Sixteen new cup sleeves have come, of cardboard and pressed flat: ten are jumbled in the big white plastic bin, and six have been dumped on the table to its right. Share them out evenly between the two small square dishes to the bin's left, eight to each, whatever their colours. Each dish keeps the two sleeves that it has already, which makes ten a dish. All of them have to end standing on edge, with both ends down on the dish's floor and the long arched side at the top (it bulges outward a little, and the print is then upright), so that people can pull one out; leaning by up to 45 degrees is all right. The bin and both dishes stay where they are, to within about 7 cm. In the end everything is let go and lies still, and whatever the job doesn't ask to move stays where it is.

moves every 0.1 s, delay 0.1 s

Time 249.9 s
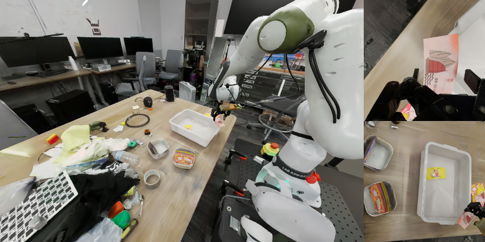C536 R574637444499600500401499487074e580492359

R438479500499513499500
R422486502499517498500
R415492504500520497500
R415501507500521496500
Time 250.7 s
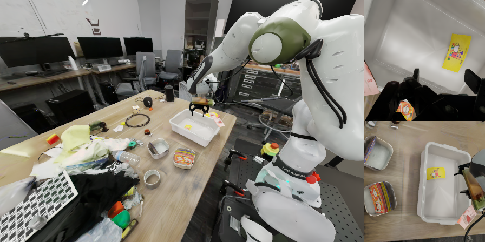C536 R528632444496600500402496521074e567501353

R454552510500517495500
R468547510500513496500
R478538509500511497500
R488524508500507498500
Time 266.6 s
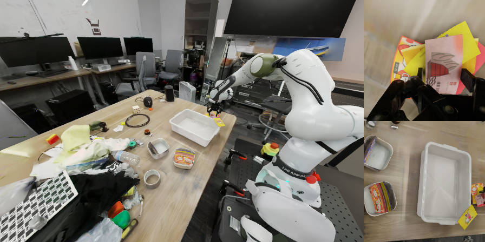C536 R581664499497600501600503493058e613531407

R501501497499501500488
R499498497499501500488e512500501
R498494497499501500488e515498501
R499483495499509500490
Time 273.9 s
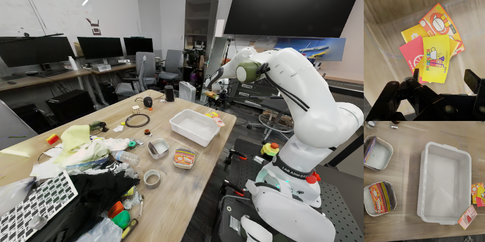C536 R580647506500600500440500580074e591528400

R501499498
R501499498
R501499498
R501499498
R501499498
R500499498
R500503498
R501508498
R501520499
R501531499499500499500
R500541501
R498547505
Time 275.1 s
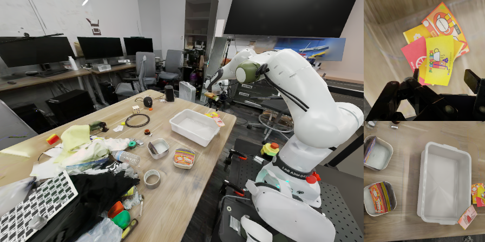C536 R581653503502600497440503580074e591531401

R496543509
R496536511502500501500
R495525511
R494516512
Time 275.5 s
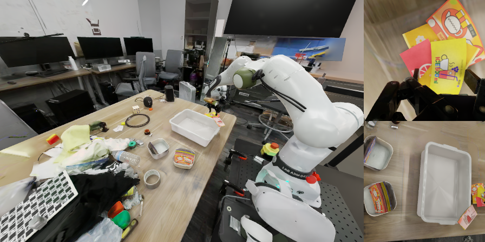C536 R582663503503600496440505580074e591537403

R494509512502501502500
R494505511502501502500
R494505509502501502500
R494505507
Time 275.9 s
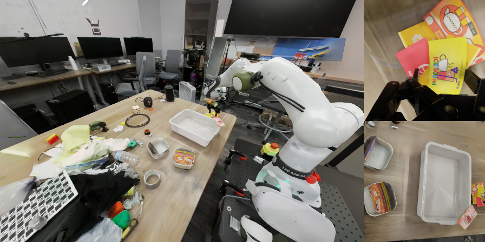C536 R581664504503600497440504580074e591540403

R495505506
R496505505
R497504504
R498502503
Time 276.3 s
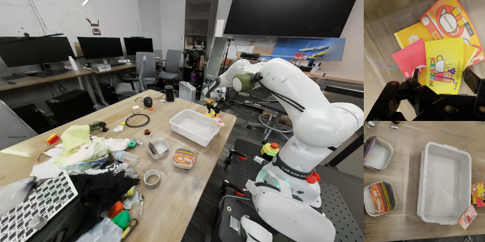C536 R581665505502600497440504580074e591541404

R499501502
hold
hold
hold
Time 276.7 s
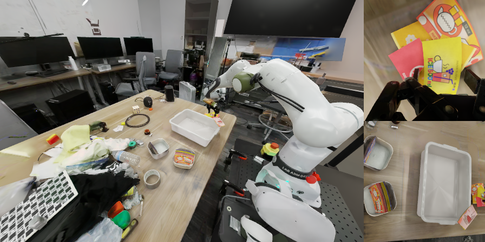C536 R580666506502600498440503580074e591542404

hold
R500499499500500500492
R500499499500500500492
R500499498500500500485
R501501497499500500491
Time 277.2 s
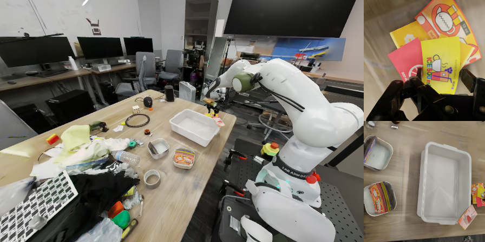C536 R580665506501600499440502580063e591541404

R501501496499500500483
R502503495499500500487
R502499495499500500487
R502496495499499500487
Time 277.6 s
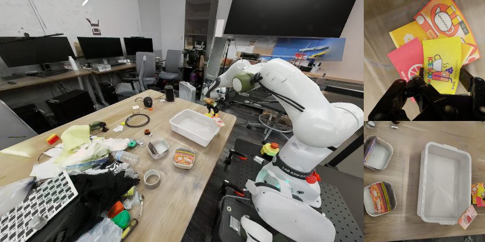C536 R580665506501600499440502580059e591540404

R501481491499495500490
R501466487499491500490
R500441478499482500490
R499420471500475500490
R499411456500468500490
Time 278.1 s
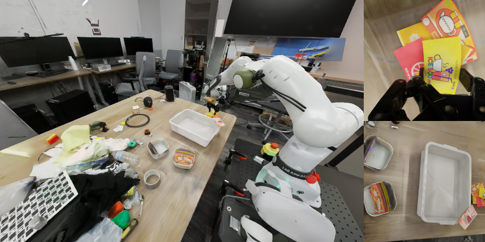C536 R579656504501600499431501572059e591532401

R500412442500464500490
R501430423500461499490
R501449409500460499490
R500469395500460500490
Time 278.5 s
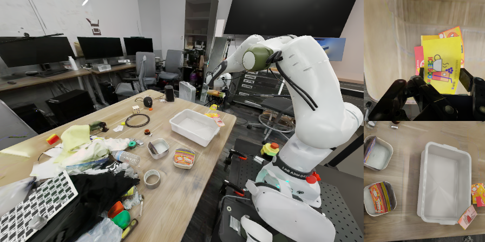C536 R578635491501600500410501544059e593510390

R500481387500459500490
R501488388500460500490
R501490392501462501490
R502495411501468501490
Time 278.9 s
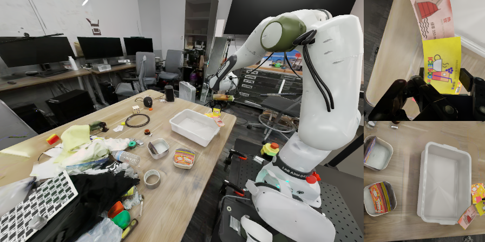C536 R576634461501600498400501507059e596494376

R503500428501474501490
R504504455502482501490
R504508475502488501490
R503506490502493500490
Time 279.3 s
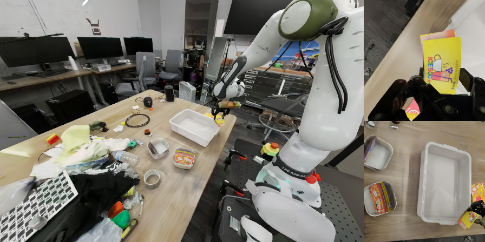C536 R576637443500600498401500488059e600488369

R502503498502495500490
R501500502502496500490
R501499503502497500490
R501499503501497500490
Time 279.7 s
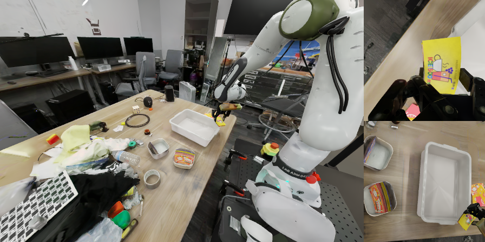C536 R577639442500600499401500487059e600487369

R501498503501497500490
R501498504501497500490
R501498504501497500490
R501498504
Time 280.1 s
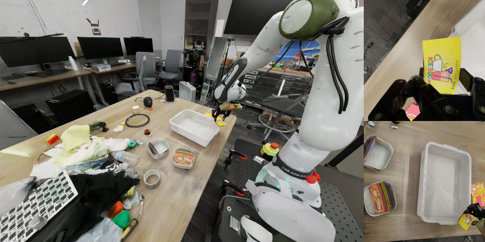C536 R577639442500600499401500485059e600487369

R501499503
R501499502
hold
hold
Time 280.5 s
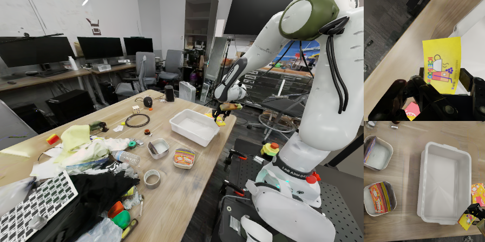C536 R577638443500600499401500484059e600487369

hold
hold
R499499500500500500515
R499499500500500500515
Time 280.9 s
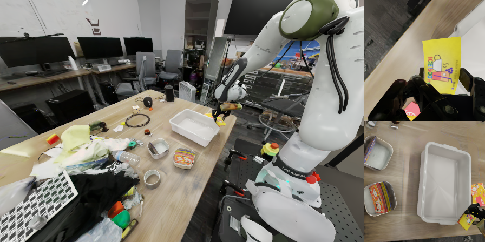C536 R577638443500600500401500484063e600487369

R499495502500501500515
R500491503500501500507
R500485514
R500481523
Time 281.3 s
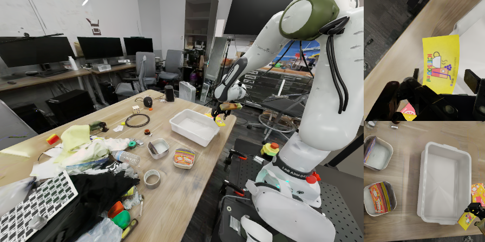C536 R577637444500600501401500483074e600488369

R500481543
R501483559
R501491576
R500500587
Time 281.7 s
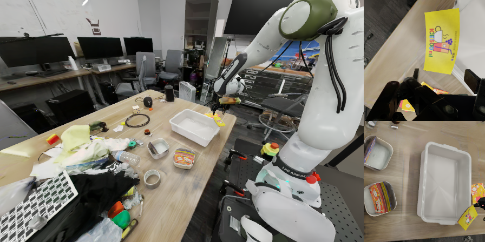C536 R577630459499600502401499484074e600490372

R498511591
R494519591497499499500
R490524581497499500500
R488526571497500501500
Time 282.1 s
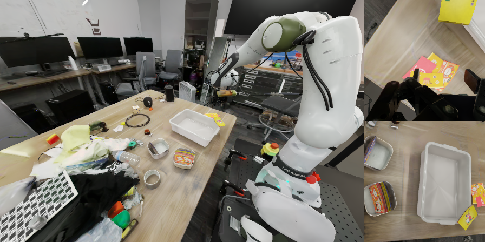C536 R578630484501600502401502484074e598500384

R488524553497500501500
R488520539497500501500
R488514523497499502500
R489508512497499502500
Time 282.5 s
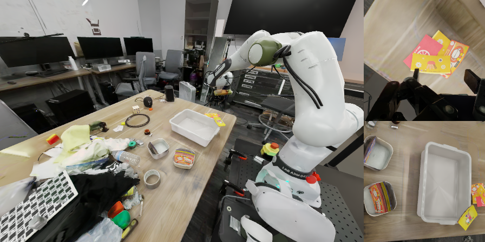C536 R578635498502600502401502484074e596512393

R490504505497500502500
R491502501498500502500
R491502500498500502500
R492502499498500502500
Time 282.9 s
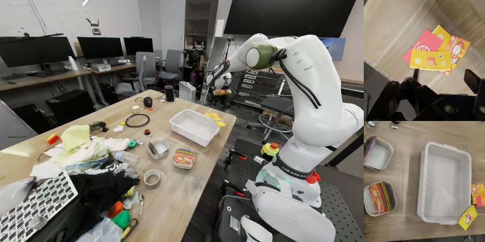C536 R577636499501600501401501484074e596515395

R493502499
R496502499
R498502499
R499501499
